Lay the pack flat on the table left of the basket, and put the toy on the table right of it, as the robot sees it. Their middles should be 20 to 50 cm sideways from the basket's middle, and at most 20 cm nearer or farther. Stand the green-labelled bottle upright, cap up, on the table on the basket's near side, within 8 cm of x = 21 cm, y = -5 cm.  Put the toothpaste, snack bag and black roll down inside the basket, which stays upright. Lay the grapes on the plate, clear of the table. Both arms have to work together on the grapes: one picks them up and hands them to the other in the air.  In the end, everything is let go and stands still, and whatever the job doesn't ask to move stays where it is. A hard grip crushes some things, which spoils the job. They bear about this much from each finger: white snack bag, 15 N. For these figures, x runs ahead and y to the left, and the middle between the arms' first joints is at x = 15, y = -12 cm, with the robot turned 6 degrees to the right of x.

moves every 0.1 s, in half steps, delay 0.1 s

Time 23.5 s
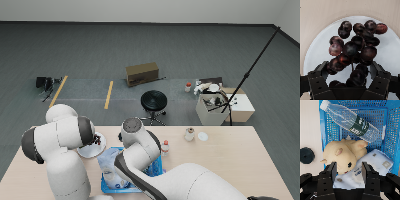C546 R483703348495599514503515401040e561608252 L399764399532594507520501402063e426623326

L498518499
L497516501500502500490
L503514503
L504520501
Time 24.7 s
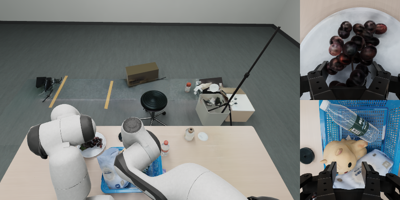C546 R482703348495599514503515401040e561608252 L400772399533594507519501402063e425627331

L500506500500500500517
L501506498500500500517
L501506498500500500517
L500502500500500500511
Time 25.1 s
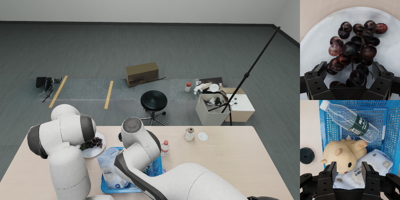C546 R482703348495599514503515401040e561608252 L400773399532594507519501402077e425627331

hold
hold
hold
hold
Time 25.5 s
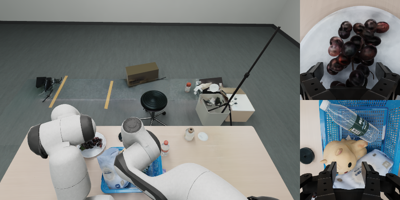C546 R482703348495599514503515401040e560608253 L400773399533594507519501402080e425626330

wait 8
R483506500 L493472497
R466510500 L484444492501500498500
R468508500 L484446492
R463510501 L492452477503502493500
R454510502 L499458470502504488500
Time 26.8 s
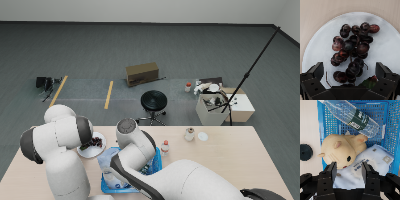C546 R477704348495599514503514401040e558607257 L398763397535593508519501402080e425621323

R455512500 L499458474504504489500
R456512502 L500458468506504485500
R452510503 L513470456505506481500
R431516497 L519464445507506475500
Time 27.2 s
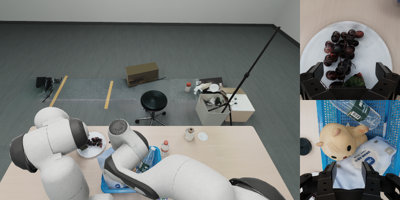C546 R466707347495599514503514401040e554607264 L399755390546588509515502401080e423617316

R431520501 L515456446507506475500
R466510506 L518460447507506475500
R490500503 L518464449507506477500
R504496500 L516462446507506475500
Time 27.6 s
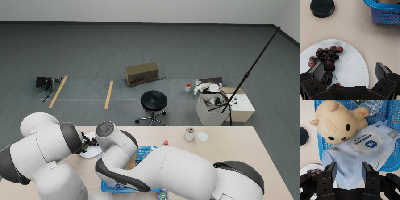C546 R457710348495599514503514401040e550607271 L402746378562578511512504401080e422614308

R503498497 L516460446507506475500
L516462446507508475500
L516464446507508475500
L523464447507506475500
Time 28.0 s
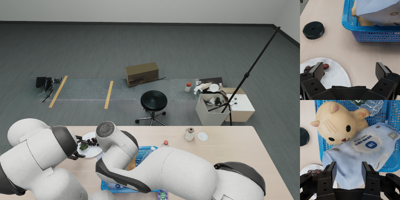C546 R457709347495599514503515401040e550607271 L407738366576564510507507401080e421612302

L525468447509506476500
L533478453509506478460
L531486463506506479460
L525492473504504484464
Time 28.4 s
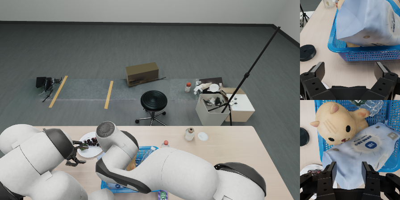C546 R458709347495599514503514401040e550607270 L413732356586550510505511401068e420611299

L511496487503502493472
L510500491504502495480
L514500491503502493489
L518500488504502491500
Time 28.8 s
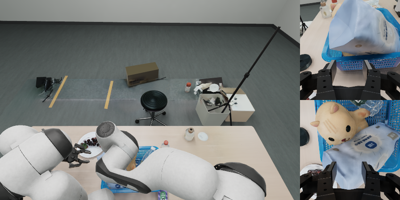C546 R458709347495599514503515401040e550607270 L416731353589545509503512401039e419611299

L512502492503500493500
L508502495502500494500
L508502495502500494500
L510500495502500494500
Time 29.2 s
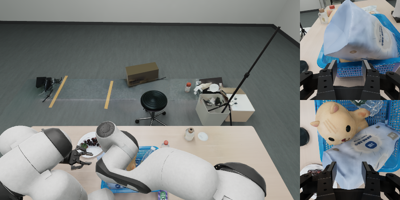C546 R458709347495599514503515401040e550607270 L419731351591540508503513401039e419612300

L508502495504500495500
L504502500
hold
L497500503
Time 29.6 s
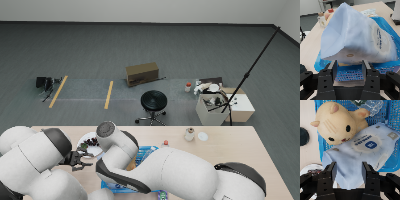C546 R458709347495599514503515401040e550607270 L420732350592538508503514401039e419612300

L497500503
L497500503
hold
hold
hold
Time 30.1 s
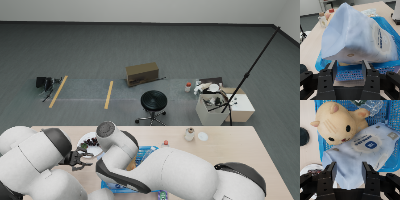C546 R458709347495599514503515401040e550607270 L420732350592538509503515401039e418612300

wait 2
R506512502501500498500 L509510504
R511522504 L519520505501502498500
R514536508501502498500 L529534507
R513540509 L531538510
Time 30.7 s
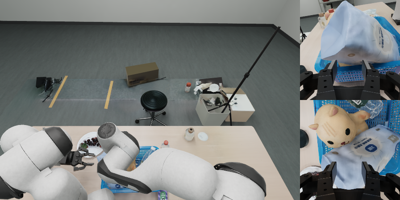C546 R460713347495599514503514401040e550607271 L423735351593537508502515401039e418613303

R512538509501502498500 L529532509500500500500
R510534508 L528524506
R505530508 L524520505
R503528508 L524518505
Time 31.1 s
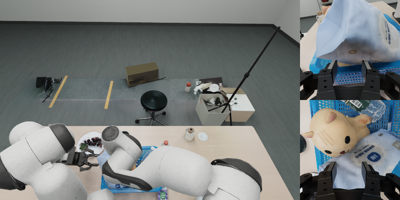C546 R462720349496599514502515401040e549608274 L429740352593537508502515401039e417615307

R498518506 L516510502
R495508502 L509502499
R490504503 L505496498
R489506502 L507494498
